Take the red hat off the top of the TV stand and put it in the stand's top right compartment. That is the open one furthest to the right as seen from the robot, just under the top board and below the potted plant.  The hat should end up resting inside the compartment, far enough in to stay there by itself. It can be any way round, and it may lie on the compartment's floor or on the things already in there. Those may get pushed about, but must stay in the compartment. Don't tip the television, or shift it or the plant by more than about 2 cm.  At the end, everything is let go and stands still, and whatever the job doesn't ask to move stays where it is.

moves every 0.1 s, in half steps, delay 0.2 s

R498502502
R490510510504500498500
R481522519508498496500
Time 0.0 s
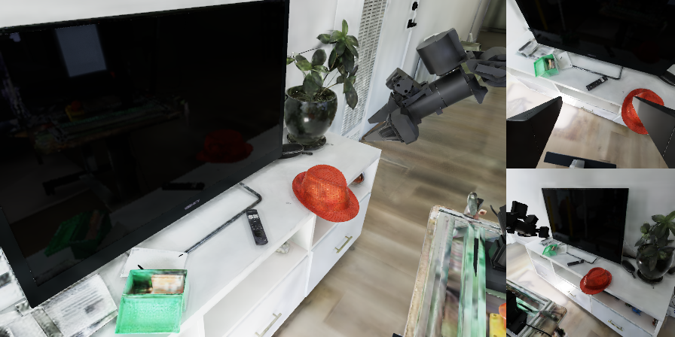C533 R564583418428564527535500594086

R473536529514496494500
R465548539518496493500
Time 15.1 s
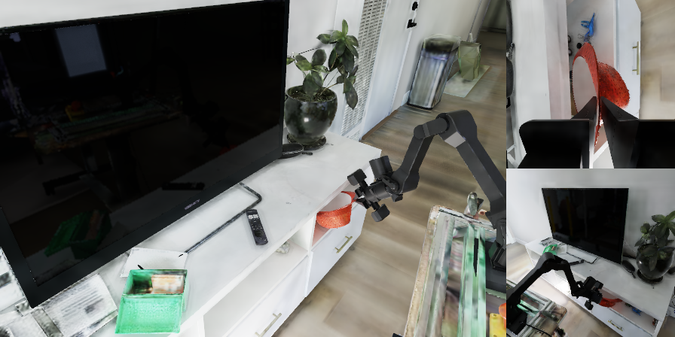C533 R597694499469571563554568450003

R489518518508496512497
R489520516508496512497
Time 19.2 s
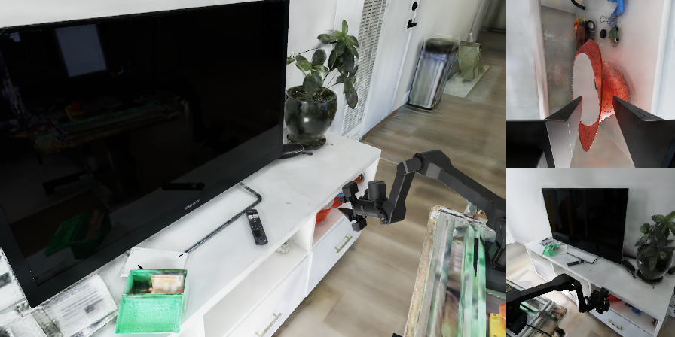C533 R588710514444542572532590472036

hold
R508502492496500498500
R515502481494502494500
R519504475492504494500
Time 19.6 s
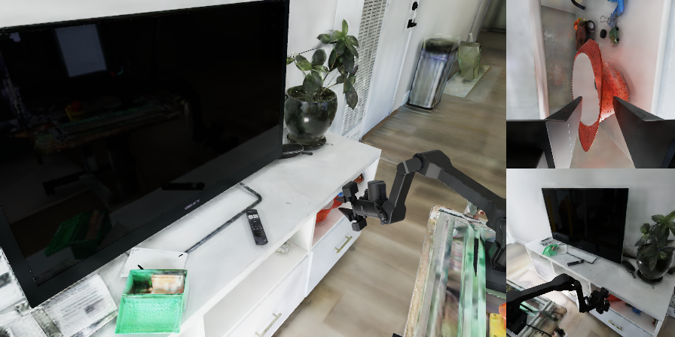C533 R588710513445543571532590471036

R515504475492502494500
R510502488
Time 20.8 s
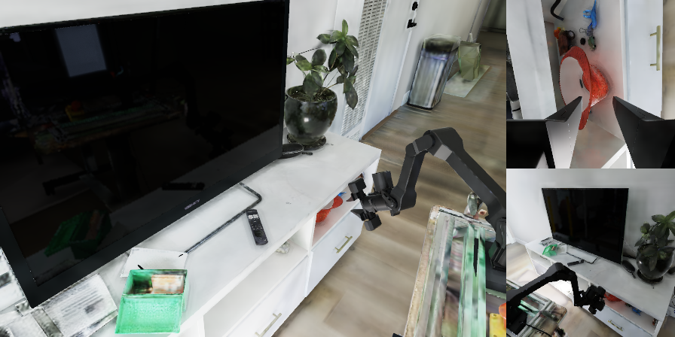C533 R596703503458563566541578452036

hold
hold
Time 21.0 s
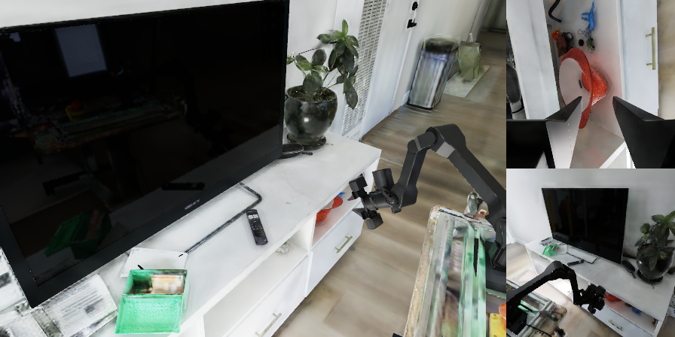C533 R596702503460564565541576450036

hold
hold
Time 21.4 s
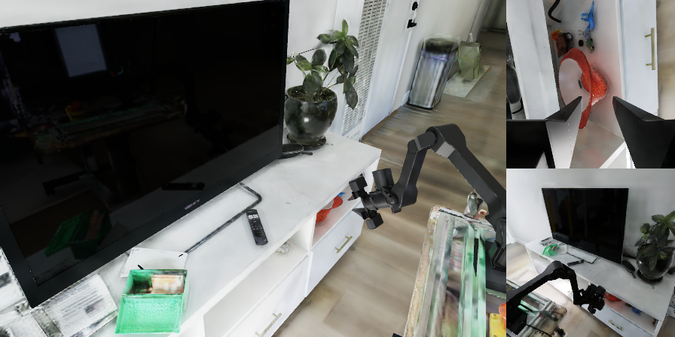C533 R596702503460564565541576450036

hold
hold
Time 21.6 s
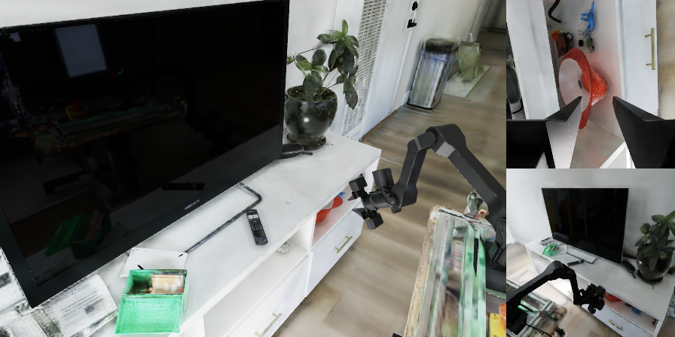C533 R596702503460564565541576450036

hold
hold
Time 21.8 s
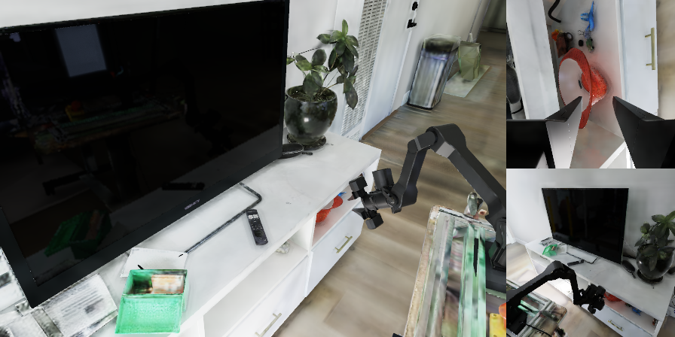C533 R596702503460564565541576450036

hold
hold
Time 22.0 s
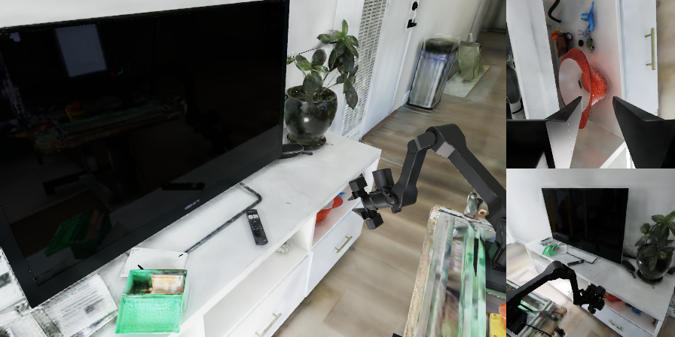C533 R596702503460564565541576450036

hold
hold
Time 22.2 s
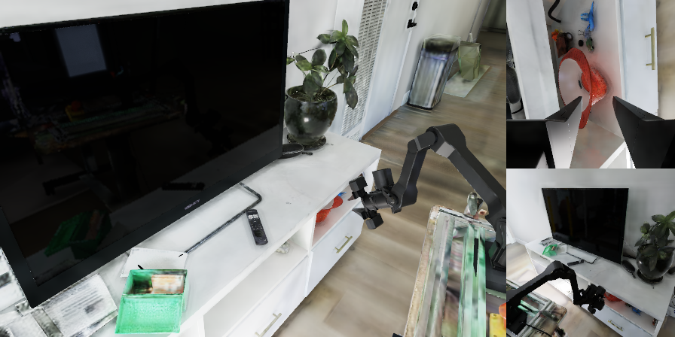C533 R596702503460564565541576450036

hold
hold
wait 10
done
